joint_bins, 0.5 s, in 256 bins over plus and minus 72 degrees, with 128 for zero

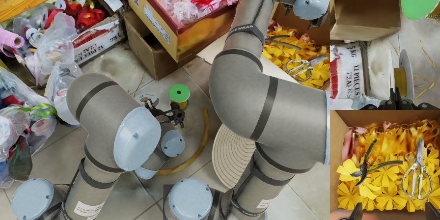R joints -110 -108 -80 -69 83 26, 579 -607 474, 17 -19 -97, -73 -68 0, 87. L joints -134 -130 -133 21 140 31, 402 -73 189, 75 34 -57, -49 -28 -82, 3. Camera -118 -168 1198, 44 2 -90, 1 -100 -2

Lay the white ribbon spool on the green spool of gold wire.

128 128 128 128 128 128 255 138 101 135 199 87 186 0
